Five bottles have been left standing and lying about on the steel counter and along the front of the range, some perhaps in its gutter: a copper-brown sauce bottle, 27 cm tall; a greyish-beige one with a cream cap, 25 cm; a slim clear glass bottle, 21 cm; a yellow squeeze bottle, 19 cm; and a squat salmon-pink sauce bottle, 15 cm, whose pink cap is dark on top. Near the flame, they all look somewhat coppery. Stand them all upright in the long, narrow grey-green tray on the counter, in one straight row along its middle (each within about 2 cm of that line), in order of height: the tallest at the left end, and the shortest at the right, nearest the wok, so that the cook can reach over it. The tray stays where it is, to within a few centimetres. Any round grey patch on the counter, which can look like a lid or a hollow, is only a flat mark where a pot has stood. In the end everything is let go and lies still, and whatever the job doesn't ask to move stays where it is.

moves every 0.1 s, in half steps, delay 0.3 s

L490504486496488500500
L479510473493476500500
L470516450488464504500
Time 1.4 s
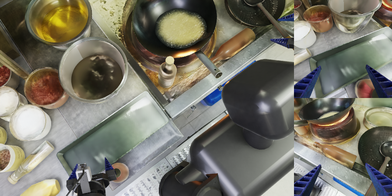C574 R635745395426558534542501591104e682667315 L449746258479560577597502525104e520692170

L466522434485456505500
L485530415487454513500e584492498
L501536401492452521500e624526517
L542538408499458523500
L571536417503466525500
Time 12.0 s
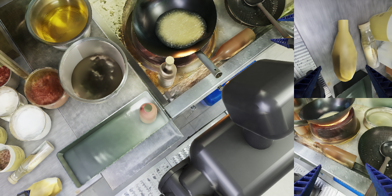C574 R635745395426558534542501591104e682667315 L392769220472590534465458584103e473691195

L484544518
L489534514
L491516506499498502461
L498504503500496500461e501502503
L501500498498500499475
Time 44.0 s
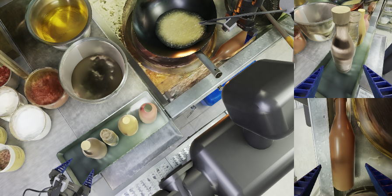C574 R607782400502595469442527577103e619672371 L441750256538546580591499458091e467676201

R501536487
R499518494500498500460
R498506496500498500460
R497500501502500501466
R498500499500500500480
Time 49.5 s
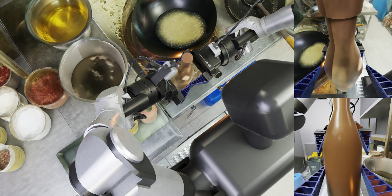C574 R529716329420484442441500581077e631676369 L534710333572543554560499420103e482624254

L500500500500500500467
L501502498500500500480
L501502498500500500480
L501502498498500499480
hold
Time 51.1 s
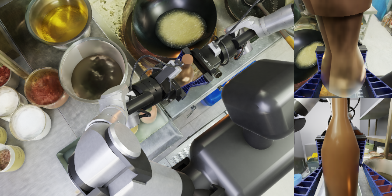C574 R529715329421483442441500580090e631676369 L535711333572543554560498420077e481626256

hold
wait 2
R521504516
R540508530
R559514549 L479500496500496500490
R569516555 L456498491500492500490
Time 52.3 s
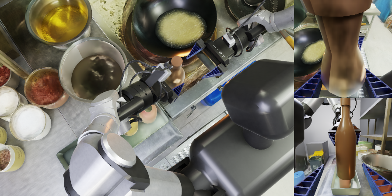C574 R545719341421483441440500580090e637675368 L521710330568543560567499425077e479626248

L372498467501476503490
L373500465501476503490
L374500460501476503490
L375504454499474502490
Re512506496 L377506451501474503490
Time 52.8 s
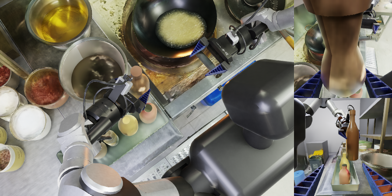C574 R547720342421484441441500580090e638675367 L490709322554542572580500440077e475628234

Re512508496 L379510445501476503490
L381512441501476503490
L383516438501476503490
L385520435501476503490
L388524430501478506490
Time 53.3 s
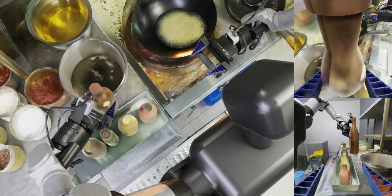C574 R547720342421483441441501580090e639676367 L460710309537542583591501458077e472633225

L390528426501478506490
L400538418500478504490
L411544413500480504490
L438554407499486502490
L455562403497488501490
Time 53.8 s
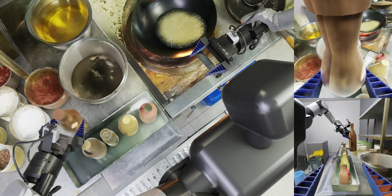C574 R547720342421483441441500580090e639676367 L431718288518541589597505478077e468646213

L482576408497490498490
L501584420498492496490
Re509506496 L516588449499494494490
Re509506496 L519588470500496496490
L514572485
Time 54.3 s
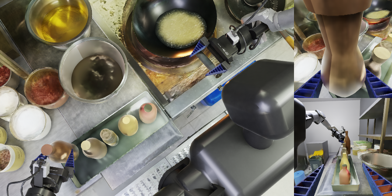C574 R547720342421483441441500580090e640676367 L427736266513543589599502485077e469663200

L504556493
L494532501
L494524498
L493514500
L494510501
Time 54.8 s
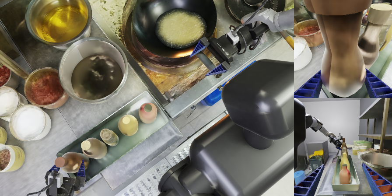C574 R547720342421483441441500580090e640677366 L431754262513543590599499486077e472680194

L494506501
L496506500
L496502500
L496500500
L497500498
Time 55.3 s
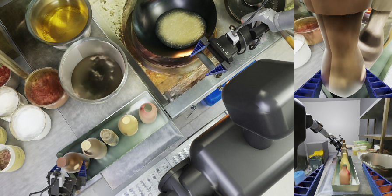C574 R547720342421483441441500580090e641677366 L431757262512542590599499487077e472683194

L497500498
L497500498
L497500498
L497500498
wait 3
L498504499
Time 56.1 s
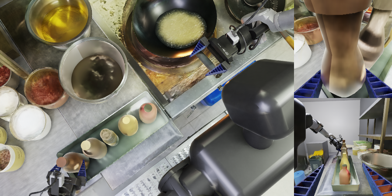C574 R547720342421483441441500580090e641677366 L430757262512543590599500487077e472683194

L500508500
L502508501500500500515
L503506499498500499515
L502506497498500499512
L502506497
L504508498
L504508498
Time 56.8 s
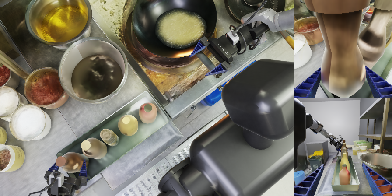C574 R547720342421483441441500580090e641677366 L430757262512542590599500487091e472684194

L504506498
hold
L501502498
L496490476
L494480454
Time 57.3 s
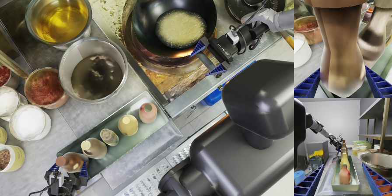C574 R547720342421483441441500580090e641677366 L430757261512543590599499487091e472683194

L487468430
L485462419
L483466426
L486472437
L492486464
L495496490
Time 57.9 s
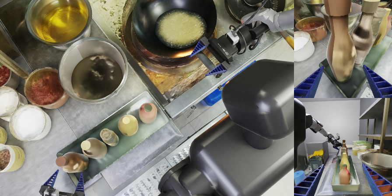C574 R547720342421483441441500580090e641677366 L428749244513543590599499486091e473683193

hold
hold
hold
hold
hold
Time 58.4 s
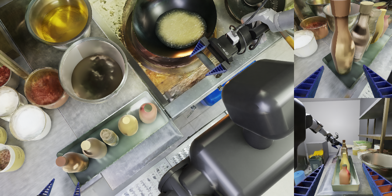C574 R547720342421483441441500580090e641677366 L427748242512543589599499487091e473683193

hold
hold
hold
hold
hold
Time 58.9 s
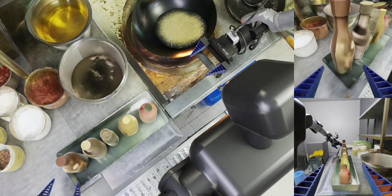C574 R547720342421483441441500580090e641677366 L427748242512543589599499487091e473683193

hold
hold
hold
hold
hold
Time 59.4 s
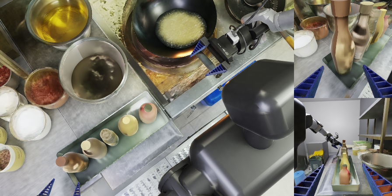C574 R547720342421483441441500580090e641677366 L427748242512543589599499487091e473683193

done
